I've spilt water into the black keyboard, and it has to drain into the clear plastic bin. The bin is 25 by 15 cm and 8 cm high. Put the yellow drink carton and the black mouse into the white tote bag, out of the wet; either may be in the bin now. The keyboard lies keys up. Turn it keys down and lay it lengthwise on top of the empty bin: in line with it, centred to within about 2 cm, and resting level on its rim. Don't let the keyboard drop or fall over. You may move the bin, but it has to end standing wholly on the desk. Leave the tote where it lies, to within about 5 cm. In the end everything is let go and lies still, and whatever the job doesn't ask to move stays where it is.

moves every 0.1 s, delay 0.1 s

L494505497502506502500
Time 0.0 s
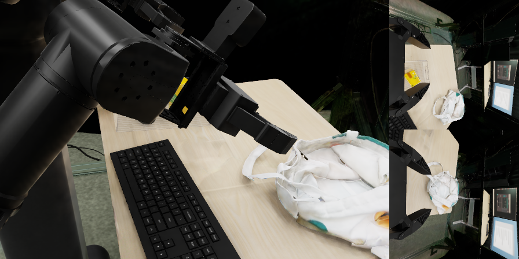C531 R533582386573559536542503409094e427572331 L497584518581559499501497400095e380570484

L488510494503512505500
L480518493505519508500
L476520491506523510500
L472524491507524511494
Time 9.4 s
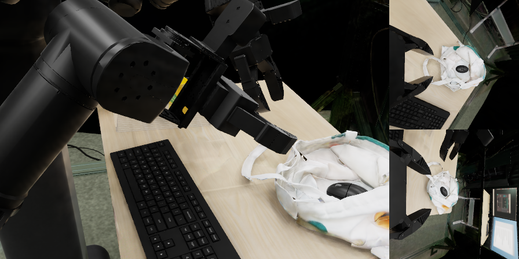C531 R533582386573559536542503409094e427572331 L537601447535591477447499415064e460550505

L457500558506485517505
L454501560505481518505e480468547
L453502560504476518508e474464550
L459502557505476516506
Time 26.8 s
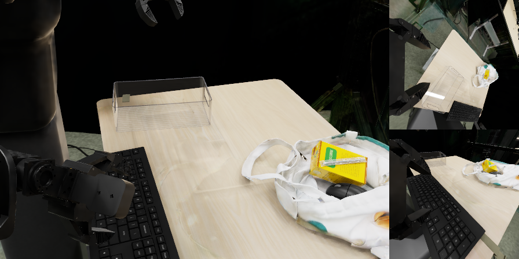C531 R467621389547565560472575440095e447535290 L483590546544579457430500429094e392496540

R476504500519518494500
R478503501519518494500
R479504501518517494500
R482502501518517493500e455516521
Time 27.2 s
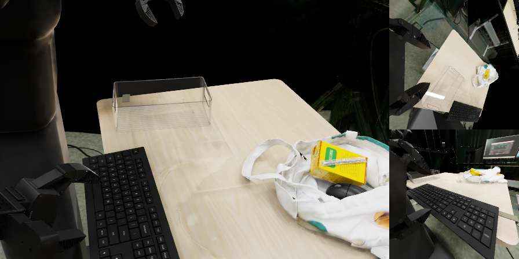C531 R456622390567543561467590472095e431544296 L483590546544579457430500429094e392496540

R488502500514514494500e462511519
R491503499510511496500
R499502500505506497500
R503501500
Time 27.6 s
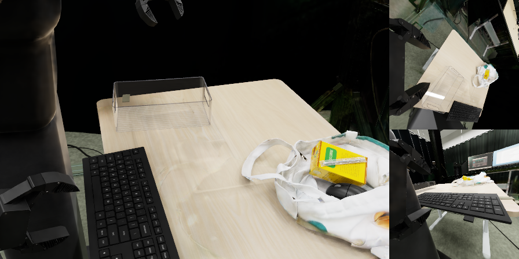C531 R451623390577530556469595492095e420548301 L483590546544579457430500429094e392496540

R506499500
R505499500
R505499500
R505499500
R503499501
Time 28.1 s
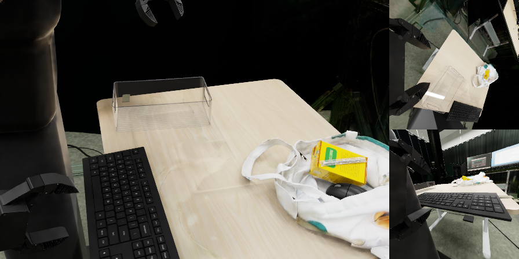C531 R451623390578530556469595492095e419548302 L483590546544579457430500429094e392496540

R502499501
R502499500
hold
hold
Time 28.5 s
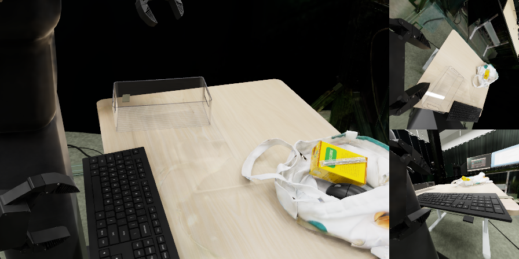C531 R452623390578529555470595492095e418549303 L483590546544579457430500429094e392496540

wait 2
R499509502501500495500
R498518503503500489500
R498529505503500486500
R499533505503500484500
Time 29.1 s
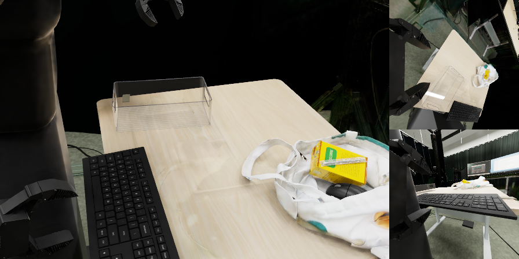C531 R451628391581516556483599496095e417554309 L483590546544579457430500429094e392496540

R507527509502500488483
R514520511501500492483
R518511511501500494473
R518508511501500495481
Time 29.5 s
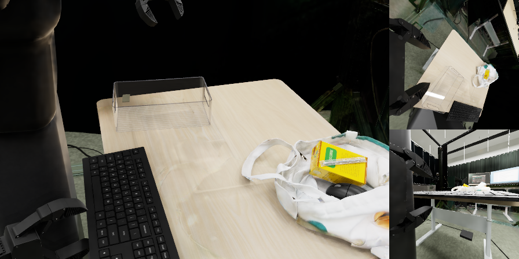C531 R455635395582503556497600499080e415562320 L483590546544579457430500429094e392496540

R510504507501500498460
R503502503500500500460
R499502500500500501460
R499501500500500500460
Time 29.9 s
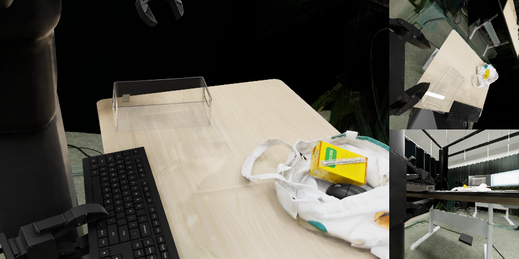C531 R459637397583500557500600500032e417565323 L483590546544579457430500429094e392496540

R499501500500500500469
R499501501500500501482
R499500501500500501491
R499500501500500500491
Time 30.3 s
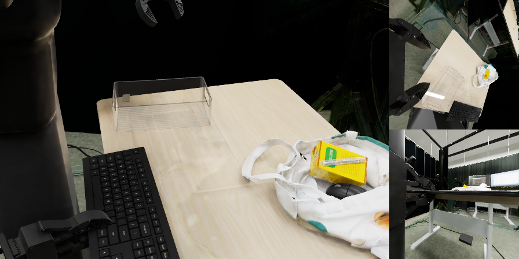C531 R459637397583500556500600500010e417565323 L483590546544579457430500429094e392496540

R499500500500500500491
R502488498
R505476497
R507469496e496484479
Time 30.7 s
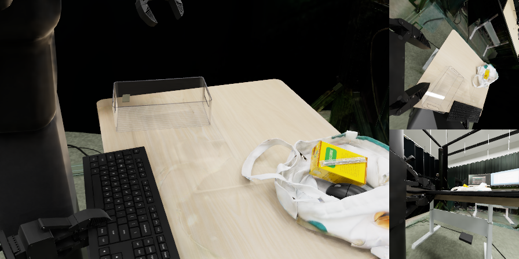C531 R459633396582502557498600499011e417563320 L483590546544579457430500429094e392496540

R508469497e496485481
R504481498
R503491500
R502496501
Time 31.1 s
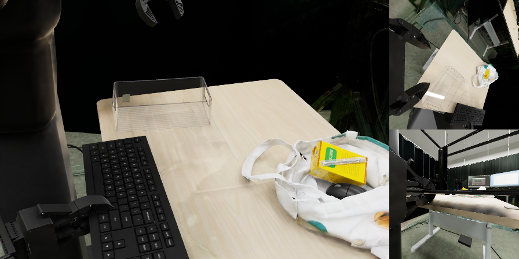C531 R461627395583502556499600499010e416559315 L483590546544579457430500429094e392496540

R501496501
R501496501
R502496501
R501497500
R500498500
hold
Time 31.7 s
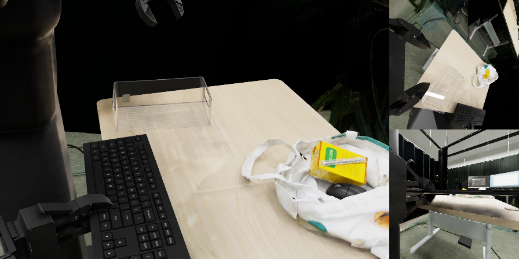C531 R461626396583501556500600499010e417559314 L483590546544579457430500429094e392496540

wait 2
R506490507496495498491
R511480514491491496491
R516470520488488494491
R517466524486487494491
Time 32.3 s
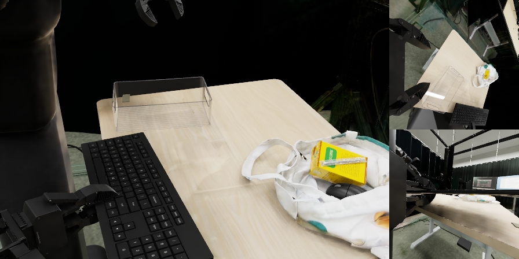C531 R464619401576505565505599487010e422557309 L483590546544579457430500429094e392496540

R519464524486486493491
R519464524486486493491
R520466524485486493491
R520465524485486493491e531480480
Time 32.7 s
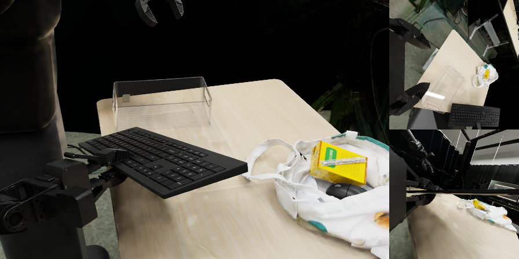C531 R471606411561515578519593467010e436551300 L483590546544579457430500429094e392496540

R521465524486486493491e531479482
R522465524486486492491
R522465525486486492491
R523464525486486492491
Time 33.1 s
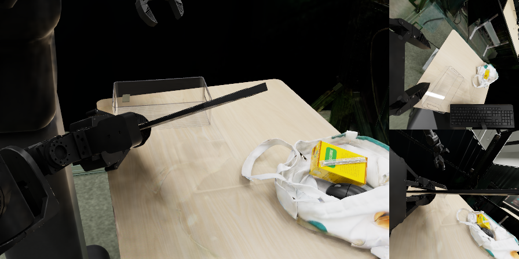C531 R478595420545529584536581453010e449544294 L483590546544579457430500429094e392496540

R522464525486486492491
R522464525486486491491
R521464525487486491491
R522465525487486491491
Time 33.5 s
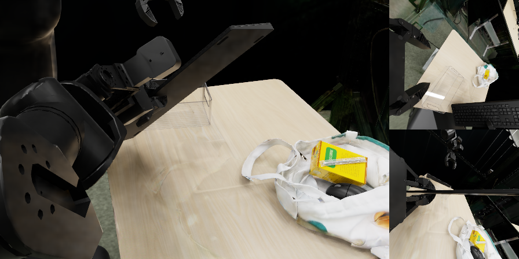C531 R484584430530545584554565446010e465540296 L483590546544579457430500429094e392496540

R522466525487486491491
R521467525487486490491
R521469524487486490491
R522472523486486490491
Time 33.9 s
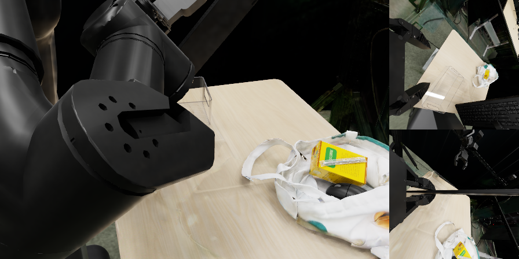C531 R489575437518559579569550447010e480542305 L483590546544579457430500429094e392496540

R522475522486486490491
R521476523486486491491e552489559
R518480521485486492491e547480560
R517481521485486492491
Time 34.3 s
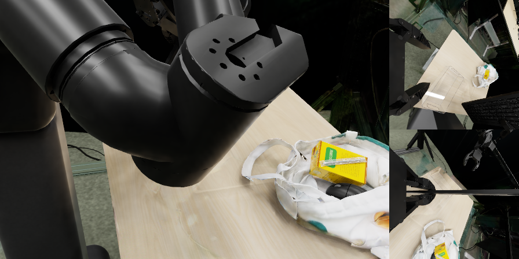C531 R495566447508575566586528457010e503538330 L483590546544579457430500429094e392496540

R517485519484486492491
R515486519485486492491
R515489518485487491491
R514490517485487490491
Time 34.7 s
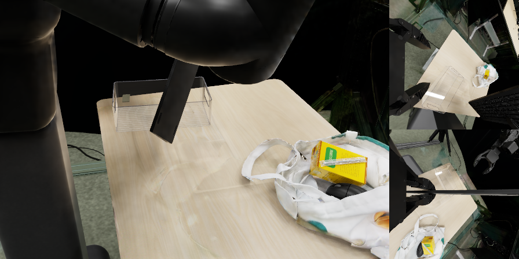C531 R500561454505587549595511472010e515524352 L483590546544579457430500429094e392496540

R513491519489486487491
R513492520493486485491
R509496520498486484491e500479526
R507498520503487483491e499489515
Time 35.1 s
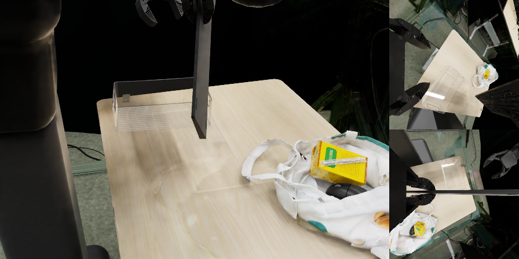C531 R503560461512590541599492490010e518513367 L483590546544579457430500429094e392496540

R504501517506488482491
R499503518506487483491
R494507518506487484491e497512506
R494508518507487483491e498509502
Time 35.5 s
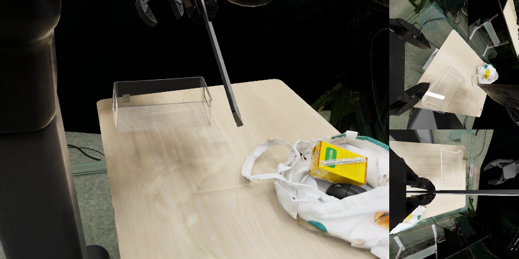C531 R505562470527581553593464508010e517516372 L483590546544579457430500429094e392496540

R493512515507487483491
R492515514506487483491
R488518514506487483491e500503498
R487520514506487483491e502493499
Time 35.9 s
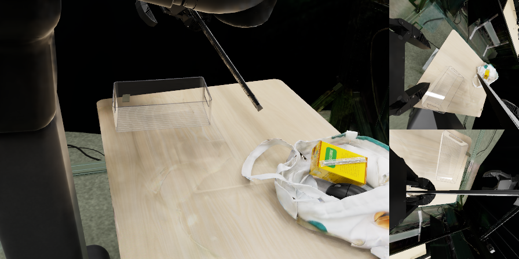C531 R502567477534567566578441519010e516520372 L483590546544579457430500429094e392496540

R488523513506487482491
R488525512506488482491
R484527512506487483491
R483528513506487483491
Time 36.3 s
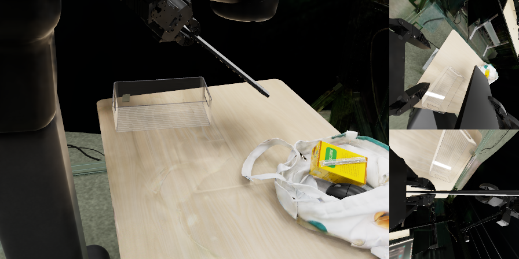C531 R497577483536551578556421526010e515521374 L483590546544579457430500429094e392496540

R483530512506488482491
R484531512506488482491
R483532511506488482491e489523514
R484532510506489482491e486529511
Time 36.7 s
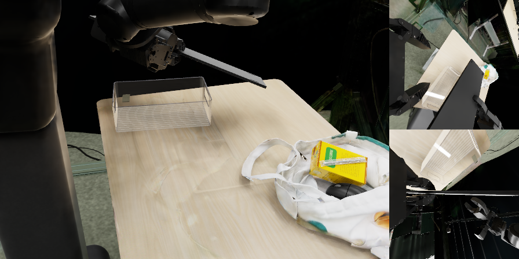C531 R489589489531534589528408526010e512526380 L483590546544579457430500429094e392496540

R482535507506489484491
R481533508506488484491
R484529506505491486491
R487525505505493489491e482536491
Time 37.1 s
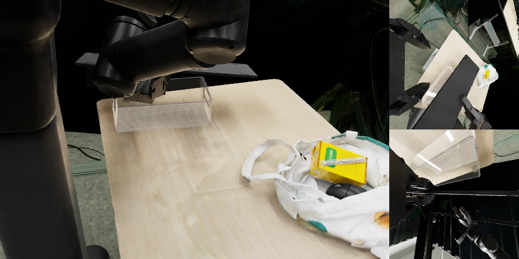C531 R482600492522522595506403522010e507537382 L483590546544579457430500429094e392496540

R494513503503497494491
R502505499
R504497501
R503496502
